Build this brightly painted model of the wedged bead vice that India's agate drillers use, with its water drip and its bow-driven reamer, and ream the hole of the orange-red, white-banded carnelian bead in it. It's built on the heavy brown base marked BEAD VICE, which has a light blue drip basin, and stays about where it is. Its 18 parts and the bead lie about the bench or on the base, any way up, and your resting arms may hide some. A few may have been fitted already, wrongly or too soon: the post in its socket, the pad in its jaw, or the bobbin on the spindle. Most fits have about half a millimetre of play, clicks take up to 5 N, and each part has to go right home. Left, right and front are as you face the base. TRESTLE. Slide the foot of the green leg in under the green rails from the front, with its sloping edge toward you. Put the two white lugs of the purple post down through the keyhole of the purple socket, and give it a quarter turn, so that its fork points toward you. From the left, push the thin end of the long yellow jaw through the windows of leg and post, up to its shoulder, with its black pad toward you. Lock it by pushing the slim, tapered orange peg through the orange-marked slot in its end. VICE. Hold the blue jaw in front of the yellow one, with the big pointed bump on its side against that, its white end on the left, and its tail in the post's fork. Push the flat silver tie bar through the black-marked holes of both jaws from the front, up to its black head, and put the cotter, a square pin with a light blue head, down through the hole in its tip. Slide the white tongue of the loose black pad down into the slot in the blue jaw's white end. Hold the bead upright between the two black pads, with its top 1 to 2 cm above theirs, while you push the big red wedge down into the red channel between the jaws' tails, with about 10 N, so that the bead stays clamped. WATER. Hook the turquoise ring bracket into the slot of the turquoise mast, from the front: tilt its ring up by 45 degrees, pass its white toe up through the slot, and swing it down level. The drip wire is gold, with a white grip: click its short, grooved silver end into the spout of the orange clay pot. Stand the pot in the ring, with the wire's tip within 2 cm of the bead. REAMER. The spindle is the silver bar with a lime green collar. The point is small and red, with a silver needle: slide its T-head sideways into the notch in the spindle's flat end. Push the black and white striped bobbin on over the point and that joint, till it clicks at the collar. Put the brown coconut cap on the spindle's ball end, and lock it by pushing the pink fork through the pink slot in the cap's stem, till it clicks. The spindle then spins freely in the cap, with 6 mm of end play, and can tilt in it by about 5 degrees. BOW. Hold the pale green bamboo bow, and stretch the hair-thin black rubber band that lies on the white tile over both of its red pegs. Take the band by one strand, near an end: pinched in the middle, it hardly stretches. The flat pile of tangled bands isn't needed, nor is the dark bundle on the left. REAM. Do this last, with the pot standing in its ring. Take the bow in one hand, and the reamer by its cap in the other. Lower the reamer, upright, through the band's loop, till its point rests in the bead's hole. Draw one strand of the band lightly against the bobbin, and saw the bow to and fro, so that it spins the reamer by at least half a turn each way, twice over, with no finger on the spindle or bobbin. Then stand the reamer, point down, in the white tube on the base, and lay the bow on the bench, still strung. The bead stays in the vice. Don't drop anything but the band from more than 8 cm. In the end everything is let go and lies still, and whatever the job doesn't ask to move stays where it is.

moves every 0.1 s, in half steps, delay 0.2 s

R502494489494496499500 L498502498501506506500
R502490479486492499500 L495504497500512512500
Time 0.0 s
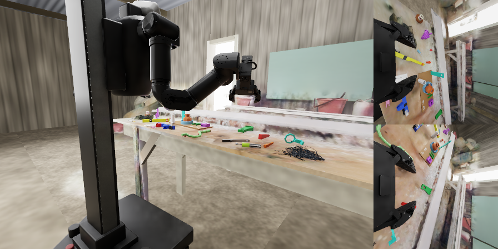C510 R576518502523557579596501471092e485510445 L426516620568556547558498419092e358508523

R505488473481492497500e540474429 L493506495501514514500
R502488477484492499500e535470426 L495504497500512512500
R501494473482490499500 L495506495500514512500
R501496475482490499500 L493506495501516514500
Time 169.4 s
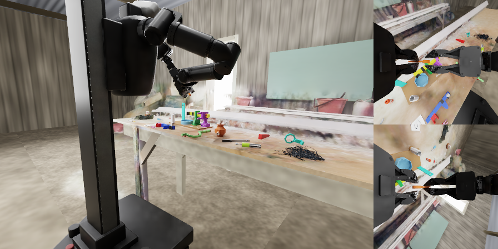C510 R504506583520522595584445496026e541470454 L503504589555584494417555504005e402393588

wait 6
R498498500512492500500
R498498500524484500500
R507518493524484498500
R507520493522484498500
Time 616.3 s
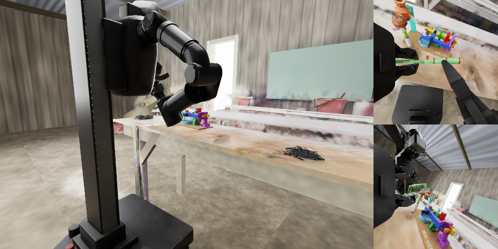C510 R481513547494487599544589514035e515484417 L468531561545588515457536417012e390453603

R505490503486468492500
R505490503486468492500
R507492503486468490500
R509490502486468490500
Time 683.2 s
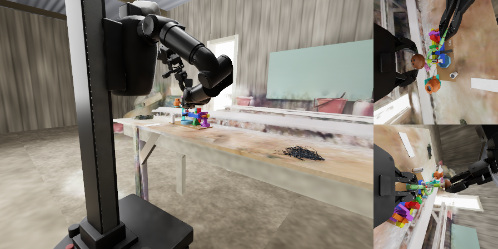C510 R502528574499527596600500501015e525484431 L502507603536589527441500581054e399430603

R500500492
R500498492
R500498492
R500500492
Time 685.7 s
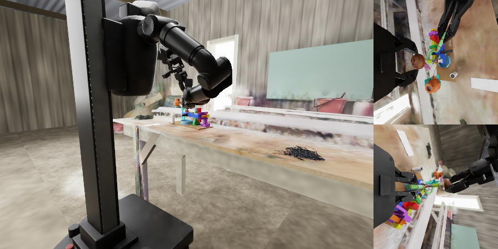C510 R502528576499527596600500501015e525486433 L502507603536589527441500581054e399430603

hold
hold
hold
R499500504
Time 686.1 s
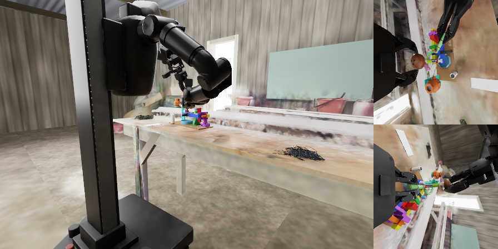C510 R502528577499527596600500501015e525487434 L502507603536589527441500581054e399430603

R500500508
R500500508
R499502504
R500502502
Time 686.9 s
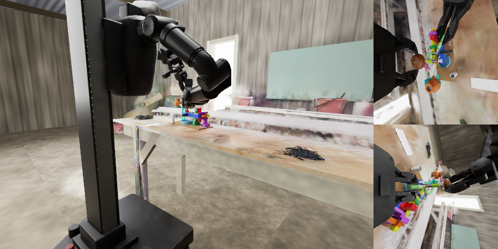C510 R502528579499527596600500501015e524487435 L502507603536589527441500581054e399430603

R486500499
R487500498
R491500498
R493500497 L500490500
R494500499 L500480500
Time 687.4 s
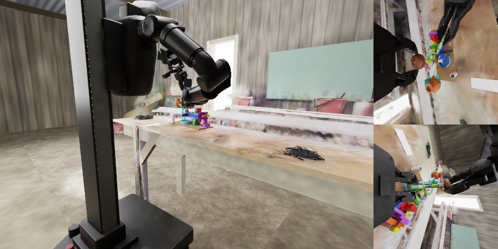C510 R501528579499527596600500501015e524488435 L502507603536589527441500581054e399430603

R496500499 L502470502
R496500499 L503466504
R496500499 L503464504
R496502499 L503476504
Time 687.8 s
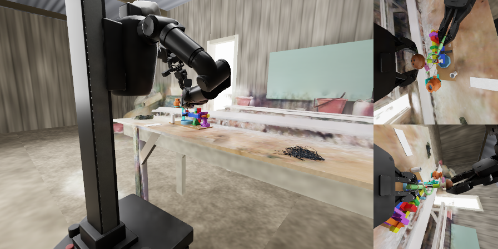C510 R501528579499527596600500501015e524488435 L501504603536590526442499581054e399429603

L503476504
L500472502
L503464504
L503464506
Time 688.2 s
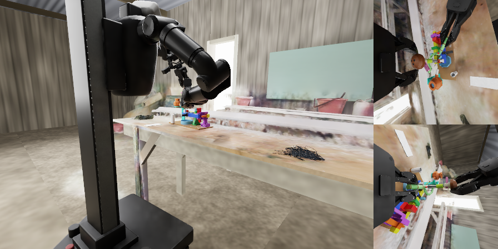C510 R500528578499527596600500501015e524488435 L501499603536590526442499581054e398427603

L503476504
L505478503
L502476502
L504470501
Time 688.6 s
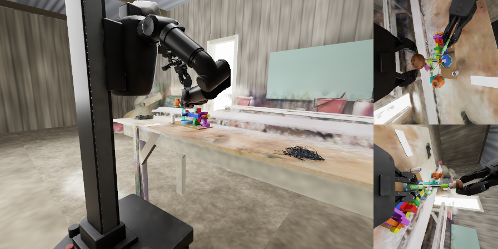C510 R500528578499527596600500501016e524488435 L501494603536590527441499581054e398424603

L504472501
L504476499
L502478500
L502480500
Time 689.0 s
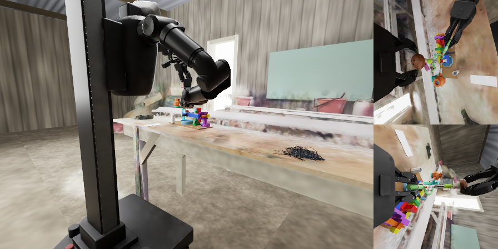C510 R500528578499527596600500501016e524488435 L501490603536590527441500581054e398422602

L502486502
L502486502
L502484502
L504482501
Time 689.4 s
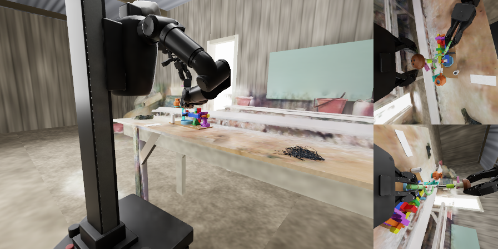C510 R500528578499527596600500501016e524488435 L501487603536589527441499581054e398421602

L504484499
L502486500
L502486500
L502486502
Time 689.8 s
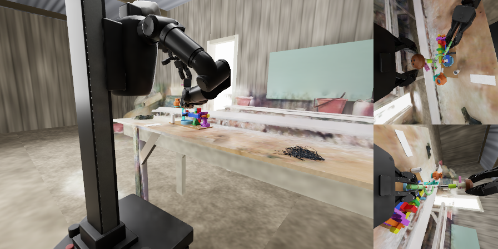C510 R500528578499527596600500501016e524488435 L501485603536589527441499581054e398420602

L504486501
L504486499
L502486500
L502486500
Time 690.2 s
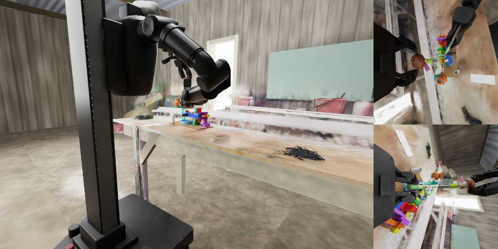C510 R500528578499527596600500501016e524488435 L501484603536589527441499581054e398419602

L502486502
L502486500
L502488500
L504492499
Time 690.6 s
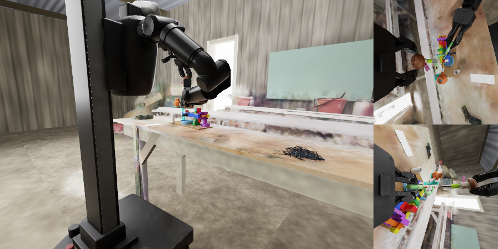C510 R500528578499527596600500501016e524488435 L501482603536589527441499581054e398418601

L502494500
L502496500
L502496500
L502496500
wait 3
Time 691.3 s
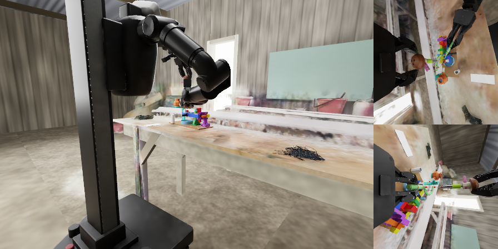C510 R500528578499527596600500501016e524488435 L502481603536589527441500581054e398418601

hold
L478508502498504502490e481512508
L425528512496514503490e430544519
L377546525496518501490e382568522
L389542525496512501490e392558512
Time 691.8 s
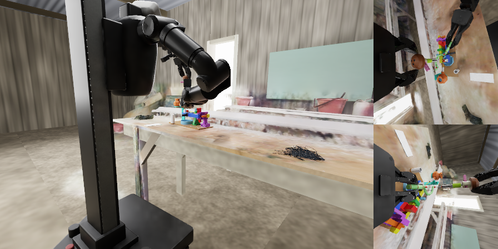C510 R500528578499527596600500501016e524488435 L498482603536590525445499583054e395420602

L447520510e450528503
L490504500
hold
hold
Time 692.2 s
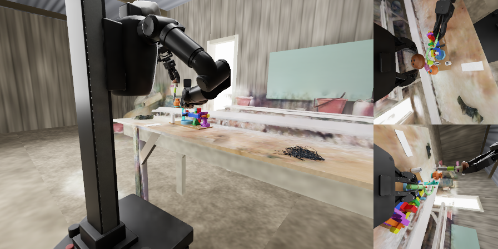C510 R500528578499527596600500501016e524488435 L482488607537590521451500587054e380428604

hold
hold
hold
hold
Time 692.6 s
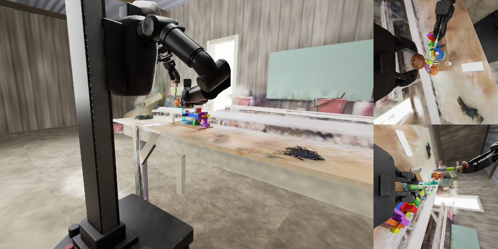C510 R500528578499527596600500501016e524488435 L482488607538590521451500587054e380429605

L493524503e492514501
L475578507502502502490e476542500
L456620506501504504490e461562499
L459604498e467552498
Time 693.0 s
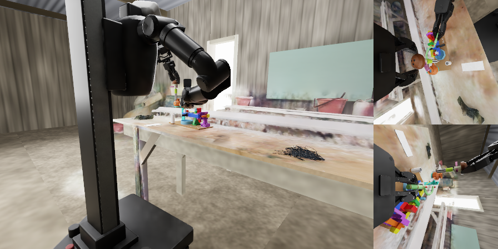C510 R500528578499527596600500501016e524488435 L481491608538590522451499587054e378431605

L479548496e483524497
L497508496
L502496500
hold
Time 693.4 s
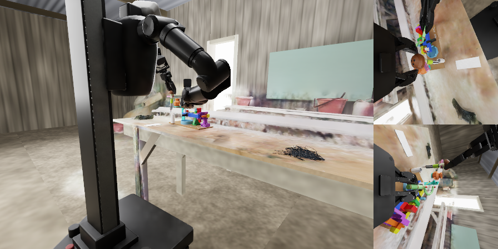C510 R500528578499527596600500501016e524488435 L475507608536591521453499588054e373439604

hold
hold
hold
hold
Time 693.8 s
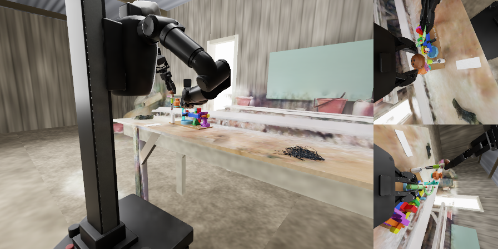C510 R500528578499527596600500501016e524488435 L475507608537591521453499588054e373439604

hold
hold
hold
hold
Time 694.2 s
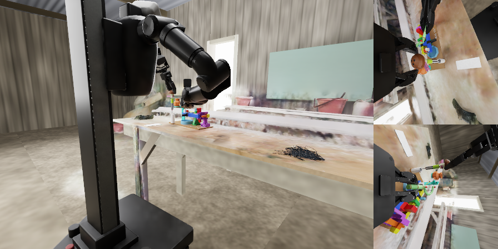C510 R500528578499527596600500501016e524488435 L475507608537591521453499588054e373439604

hold
hold
hold
hold
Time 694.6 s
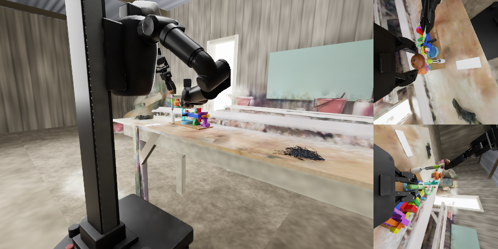C510 R500528578499527596600500501016e524488435 L475507608537591521453499588054e373439604

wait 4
R502496489500498502490e502494487
R505484460503490504490e502476459
R506468432507482503490e508450431
R499460417506476501490e510434425
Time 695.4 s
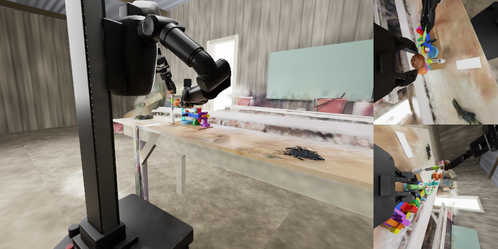C510 R500527577496526596600501504016e524486432 L475507608537591521453499588054e373439604

R485460421504474499490e511434437
R486470446504480497490e509452460
R494488477502492500490e503478483
R501498494
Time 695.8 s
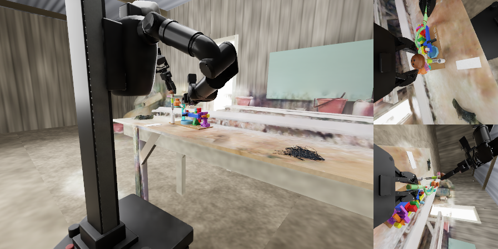C510 R497519562479522595598501521016e526476420 L475507608537591521453499588054e373439604

hold
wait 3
R498512488500496500490e495500495
R486544456500486498490e482502479
R469586408497474496490e469502463
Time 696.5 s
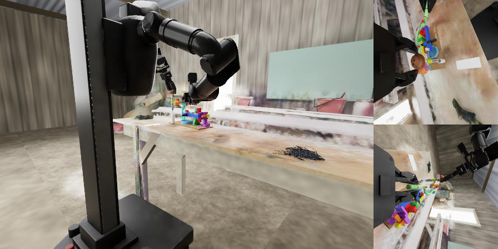C510 R497518560477521595597501524016e526473418 L475507608537591521453499588054e373439604

R451612367493468497490e459498455
R444610354489466496490e461494456
R459578388489476498490e474492468
R487534452494492499490e487496486
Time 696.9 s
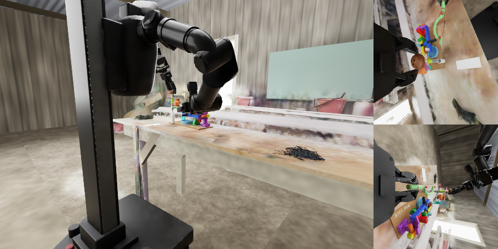C510 R488533540458522588590499544016e520473412 L475507608537591521453499588054e373439604

R498510490
hold
hold
hold
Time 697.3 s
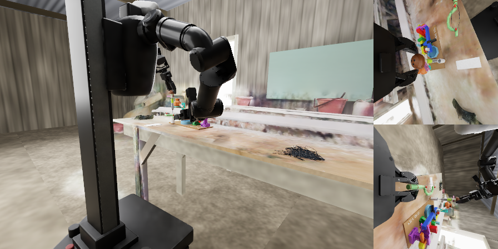C510 R484540530452526584587500550016e517473409 L475507608537591521453499588054e373439604

R507510503e494510503
R525532514500502498490e486532513
R542558531e477558529
R545572543e472574546
R538570550e474576556
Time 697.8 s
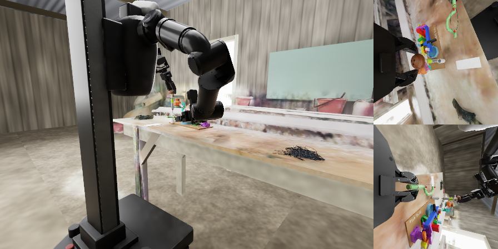C510 R487545531452526584587500550016e515477411 L475507608537591521453499588054e373439604

R524556551502500500490e478564557
R511534537e488542543
R505512517e496516521
R501502506
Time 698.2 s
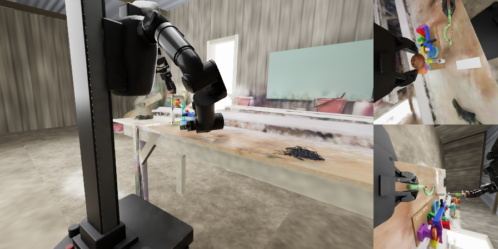C510 R493558540452526584587500549016e510490419 L475507608537591521453499588054e373439604

hold
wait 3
L500504502
L502506502500500502490
L500514500
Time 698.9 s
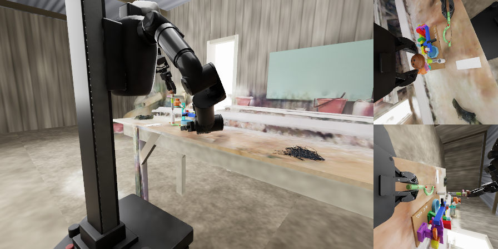C510 R494559541452526584587499549016e510491422 L475507608537591521453499588054e373439604

L499520496
L499524496
L499524496
L499516496
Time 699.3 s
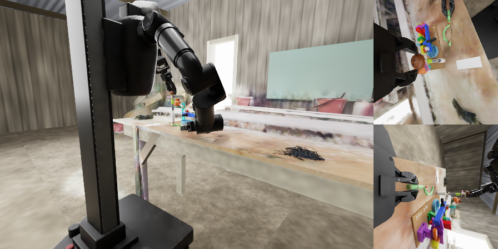C510 R493559541452526584587499549016e510492422 L475509609536591522452498588054e374439604

L499514496
L500514498
L499516496
L499516496
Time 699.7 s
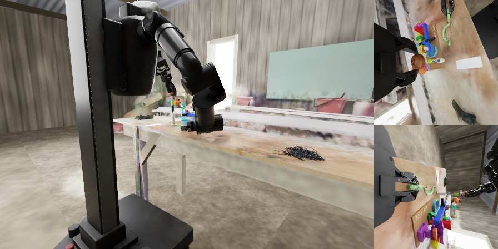C510 R493559541452526584587499549016e510492422 L475511609536591522452498588054e373440604

L499518496
L499518496
L499512496
L499508496
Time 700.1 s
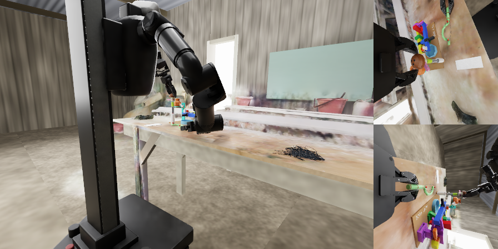C510 R493559541452526584587499549016e510492422 L475514609536591522452498588054e373441604

L501504496
L501504496
L499504496
L499504496
L500504498
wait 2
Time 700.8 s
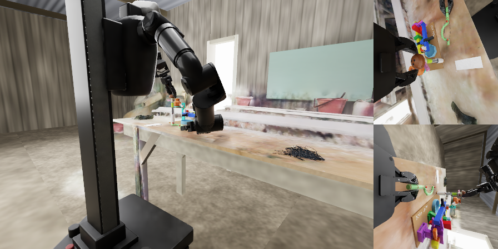C510 R493559541452526584587499549016e510492422 L475515608536591521452498588054e374442604

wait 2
L500504500
L500506500
L500510500
L500512500
L500512498
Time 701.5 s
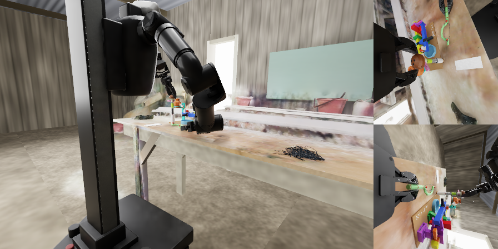C510 R493559541452526584587499549016e510492422 L475516608536591521453498588054e374442604

L500512498
L500508500
L500508498
L500510500
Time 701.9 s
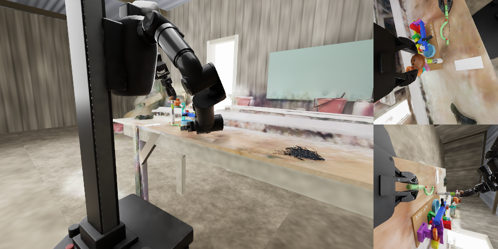C510 R493559541452526584587499549016e510492422 L475518608536591521453498588054e374443604

L500508498
hold
hold
hold
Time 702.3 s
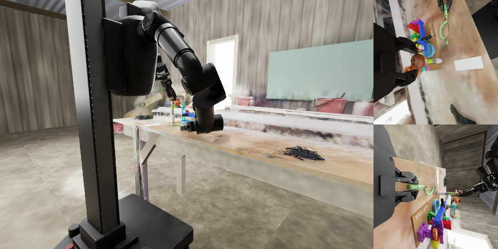C510 R493559541452526584587499549016e510492422 L475519608536591521453498588054e374444604

hold
L500508500
L500516500
L500520498
L500516498
L500514500
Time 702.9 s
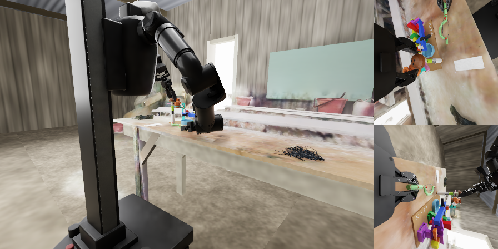C510 R493559541452526584587499549016e510492422 L475521608536591521453498588054e374445604

L500508502
L498508500
L498510500
L496512499
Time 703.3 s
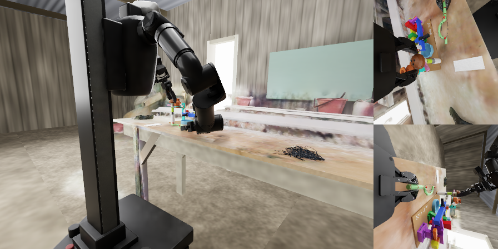C510 R493559541452526584587499549016e510492422 L475524608536591521453498588054e374446604

L496510499
L496506501
hold
hold
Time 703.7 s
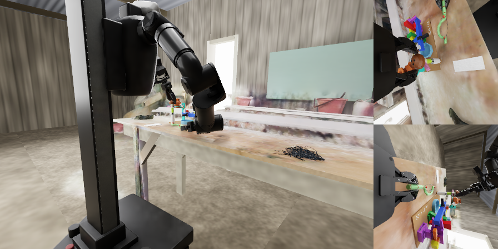C510 R493559541452526584587499549016e510492422 L475525608536591521453498588054e374446604

hold
L498500500500500502516
L500500500500500502516
L500500500500500500513
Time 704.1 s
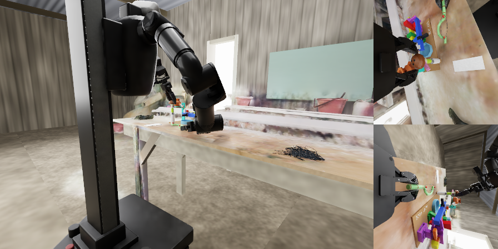C510 R493559541452526584587499549016e510492422 L475526608536591521453498588055e374446604

L500500500500500500505
hold
hold
hold
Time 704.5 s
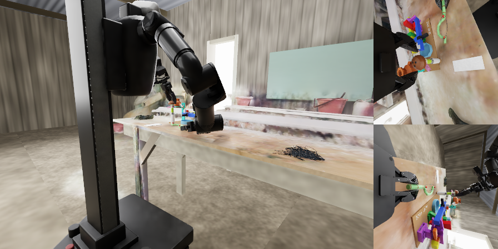C510 R493559541452526584587499549016e510492422 L475526608536591521453498588068e374446604

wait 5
R500502500 L494488501
R500504500 L490478500
R500504500 L488470502
R500504500 L490474500
R500504500 L490474500
R500504498 L489472496
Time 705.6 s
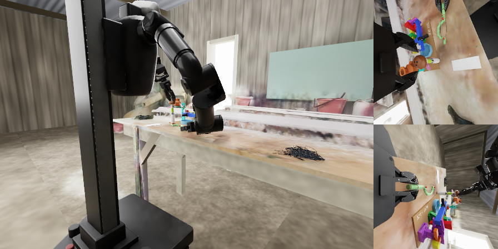C510 R494559541452526584587499549016e510492422 L473522607535591521453498588068e372445604

R500504500 L491468496
R500506500 L491472498
R500504500 L489474498
R500504500 L487474494
